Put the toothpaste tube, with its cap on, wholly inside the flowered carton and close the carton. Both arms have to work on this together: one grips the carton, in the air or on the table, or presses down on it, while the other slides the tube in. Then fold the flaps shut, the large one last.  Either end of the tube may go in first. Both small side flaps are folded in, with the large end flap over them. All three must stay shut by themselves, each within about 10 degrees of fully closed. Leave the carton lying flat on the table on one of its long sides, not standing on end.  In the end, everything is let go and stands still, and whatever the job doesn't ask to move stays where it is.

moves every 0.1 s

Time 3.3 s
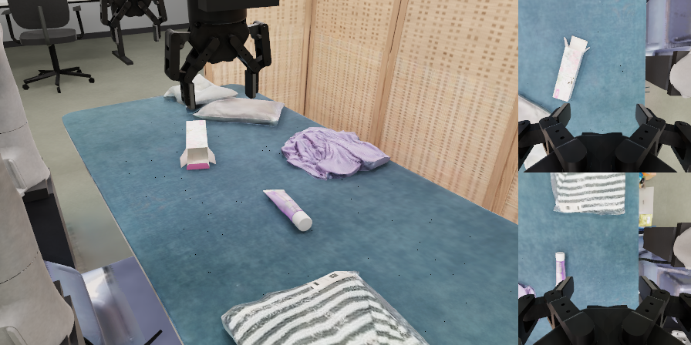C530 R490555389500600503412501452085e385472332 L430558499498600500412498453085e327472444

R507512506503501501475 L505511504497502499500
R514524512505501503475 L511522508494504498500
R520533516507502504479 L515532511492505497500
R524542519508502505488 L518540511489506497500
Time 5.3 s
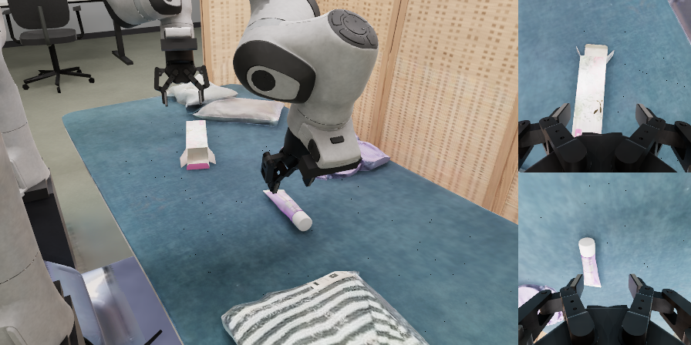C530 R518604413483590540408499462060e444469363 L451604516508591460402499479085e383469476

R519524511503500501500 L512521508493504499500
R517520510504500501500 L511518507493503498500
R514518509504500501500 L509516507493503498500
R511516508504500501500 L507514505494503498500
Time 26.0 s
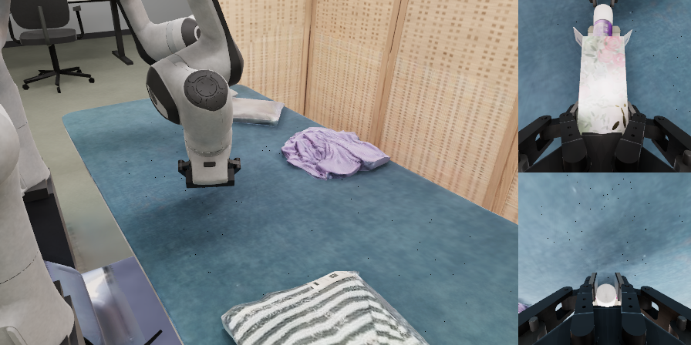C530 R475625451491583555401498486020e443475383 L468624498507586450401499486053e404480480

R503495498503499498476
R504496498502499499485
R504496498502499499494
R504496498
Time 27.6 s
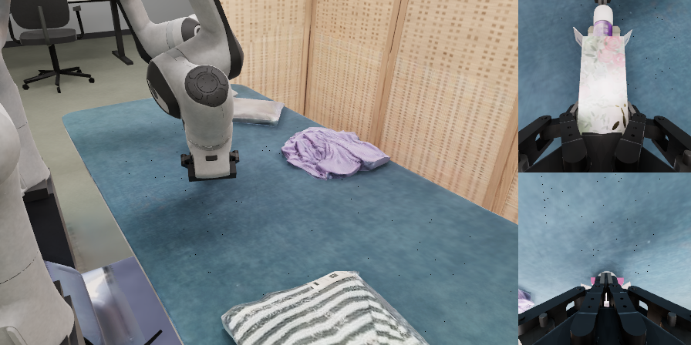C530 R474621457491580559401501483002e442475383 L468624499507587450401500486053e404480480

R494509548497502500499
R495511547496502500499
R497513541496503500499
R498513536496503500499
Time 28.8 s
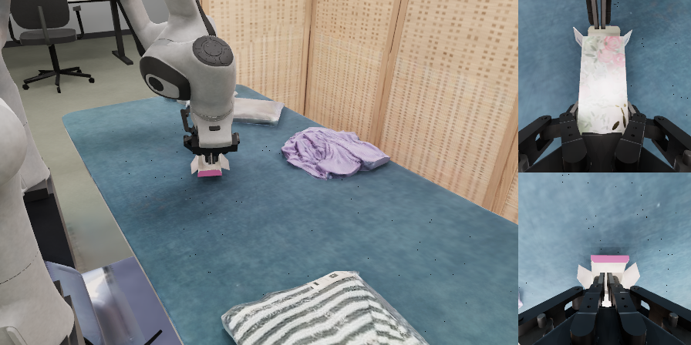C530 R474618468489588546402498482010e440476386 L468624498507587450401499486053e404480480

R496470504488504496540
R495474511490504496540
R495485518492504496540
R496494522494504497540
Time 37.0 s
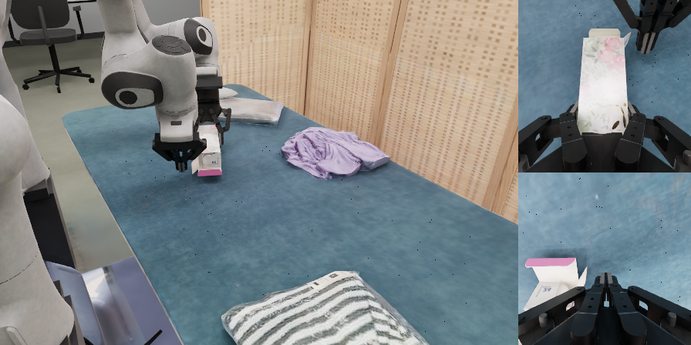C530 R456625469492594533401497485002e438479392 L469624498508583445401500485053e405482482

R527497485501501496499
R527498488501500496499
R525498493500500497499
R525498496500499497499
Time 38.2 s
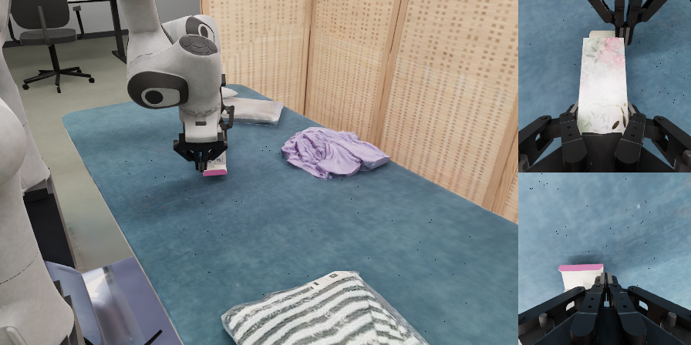C530 R467625469491594533401496484002e442479391 L471623499509583445401500483053e405482482

R521495507501502496499 L490504495
R519495509501502496499 L489504494
R518495510501502496499 L489504493
R518495509501502496499 L489505492
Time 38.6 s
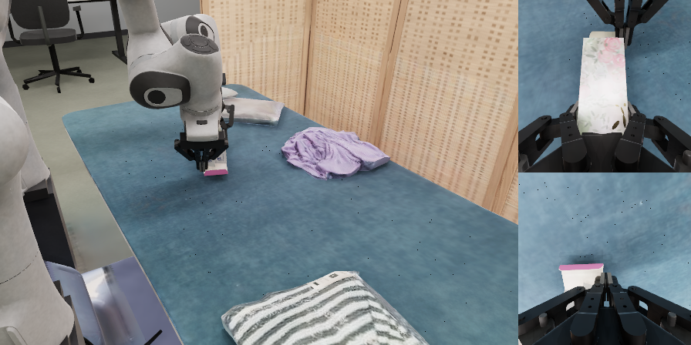C530 R467625470491594532401496484002e441480391 L471623500510583446402501483053e405482482

R518494508502502496499 L489505491499503501490
R518493507502502496499 L489505491499503501490
R518493506502502496499 L490505490499503501490
R518493506502502496499 L490505490499503501490
R518493506502502496499 L490505490499503501490
R518493506502502496499 L490505490499503501490
R518493506502502496499 L490505490499503501490
R509490500502502496499 L490505490499503501490
R500488494502502496499 L490505490499503501490
R497487491502502496499 L490505490499503501490
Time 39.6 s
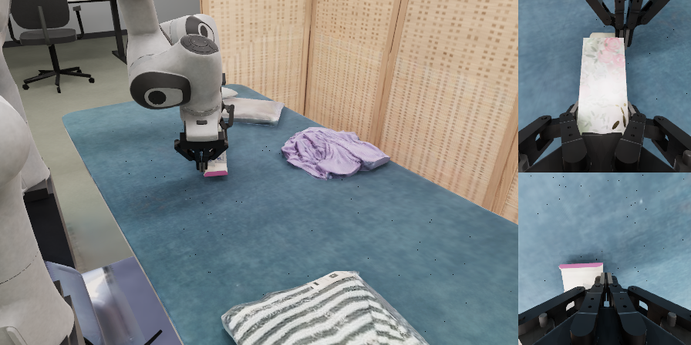C530 R467626470491594532401496484002e441480392 L470623500510583445401500483053e405482483

R494485488502502496499 L490505490499503501490
R499485487502501496499 L493503494
R506484488502501496499 L497501498
R515483492502500495499
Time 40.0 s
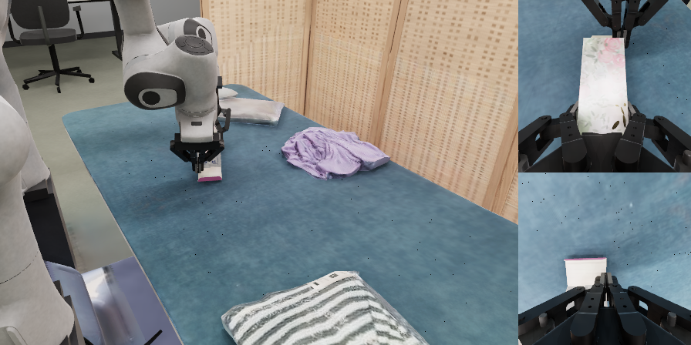C530 R465626469491594532401496485002e441479391 L468624497508582444401499484053e405482482

R520484494502500496499
R521487496502500496499
R520491498502499496499 L501499502
R517493499502499497499 L501499502
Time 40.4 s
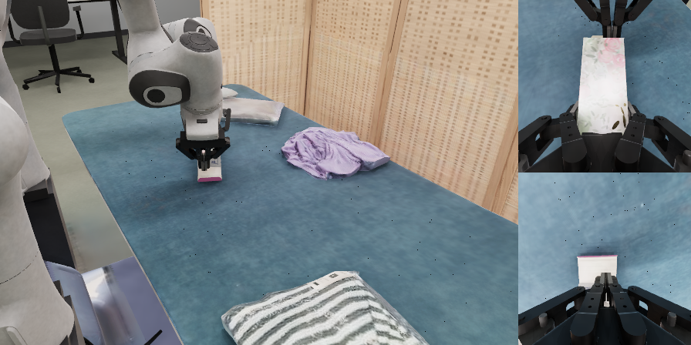C530 R469624469493594533401497486002e441479390 L468624497508582444401499485053e405482482

R514495501501499497499 L500499502
R512496503 L500500502
R509497506 L500500502
R505498508
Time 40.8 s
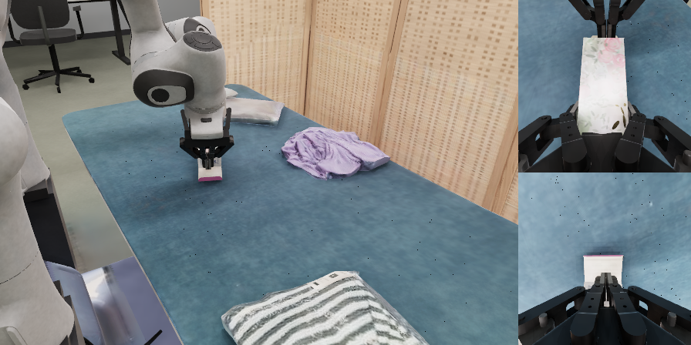C530 R471624470494594533401499485002e441479390 L469624498508583444401500485053e404482482

R503499508
R503498507
R503497505 L500500498
R504497504 L500500496
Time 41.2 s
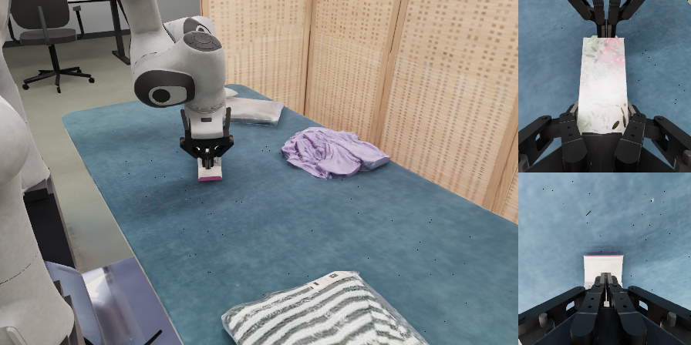C530 R471624471494594533401499485002e442480391 L468624499508583445401500485053e404482482

R504497504 L500500496
R504497504 L500500496
R503497504 L500500496
R503497504 L500500496
R503497504 L500500497
R505492494505501499499 L500500497
R506488483510501500499 L500499497
R508484474513500500499 L500499497
R510482467515499499499 L500498499500500500490
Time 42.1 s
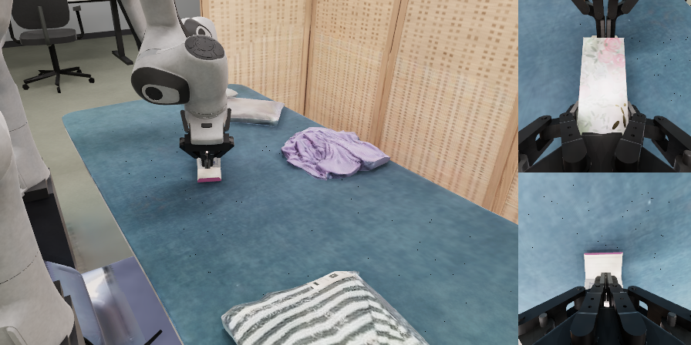C530 R471622469491590542401497486002e446479387 L468624497507583445401499486053e405481482

R511484462514499498499 L500497501
R509487460513499498499 L501496504502498500490
R504489461514498498499 L501491506499498499490
R500489463515498499499 L501488506496498499490
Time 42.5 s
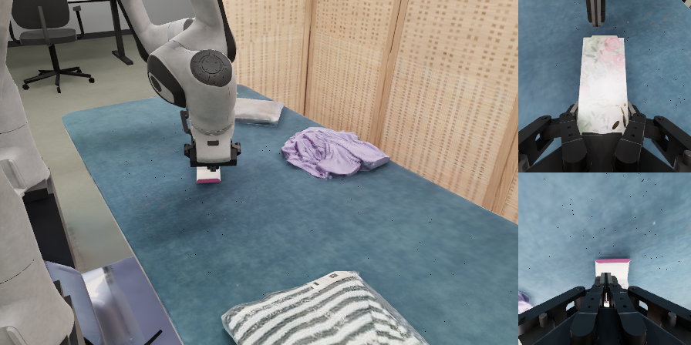C530 R475620461490583555401497487002e452478378 L468624496507583444401499487053e404481481

R498489466515498499499 L501482506492498498490
R498489468514499498499 L501479508489498498490
R498493472511499498499 L503476510487498497490
R498497476509499498499 L505475512486498496490
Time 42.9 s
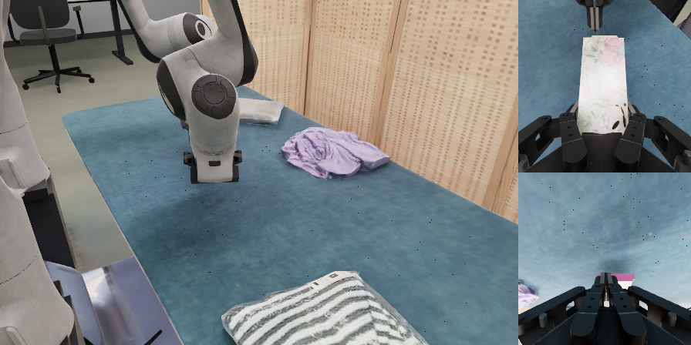C530 R476619455488574566401497486002e452476373 L467619494506577436401497487053e403481483

R497502481507499498499 L506477512487498496490
R497506484505500497499 L507481511489498495490
R494508495503500497499 L508487510492498496490
R491510506 L509493509495498496490
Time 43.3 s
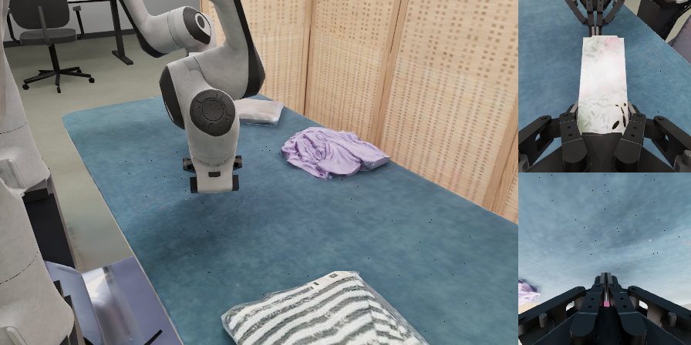C530 R476621454489571570401498486002e453476373 L466614495507570429401497487053e401480485

R489510517 L510496509497498496490
R488510526 L510498509498498496490
R491509522 L510503510499498496490
R495509513498500498499 L509507510500498496490
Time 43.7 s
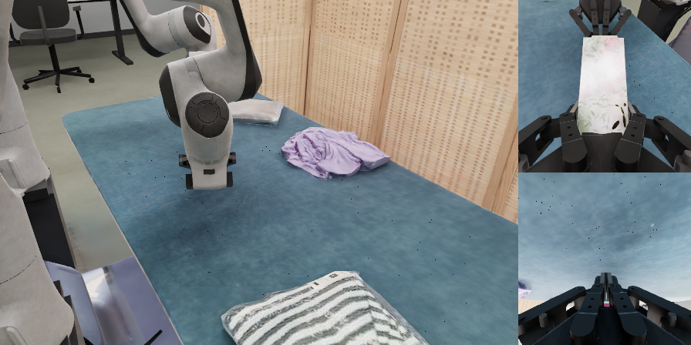C530 R472622462487568572401498485002e456479376 L467613495508570429401498487053e401481485

R499508504497501497499 L508514510502498497490
R502508499497501497499 L507521509504498498490
R502507497497501497499 L507524510506498499490
R501506496497500497499 L507524509507498499490
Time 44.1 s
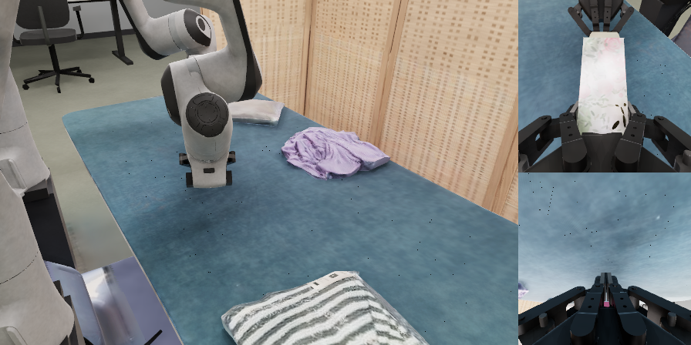C530 R472622465488568572401498485002e457480378 L467616496508572431401498486053e403481486

R501505496497500497499 L507522507508499499490
R500505496496500497499 L506521506509499499490
R500505496496500497499 L505519506510499499490
R499505497496500497499 L503517505510499500490
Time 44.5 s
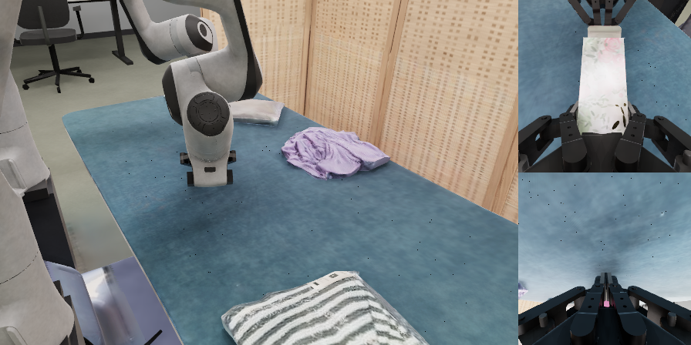C530 R472623466488568572401498485002e458481378 L468621496508576436401499487053e404482485

R499504497497501497499 L502515505510499500490
R499504497497501497499 L502513506509498500490
R499505497496501497499 L501512506508498500490
R499505498496500497499 L501512506507498500490
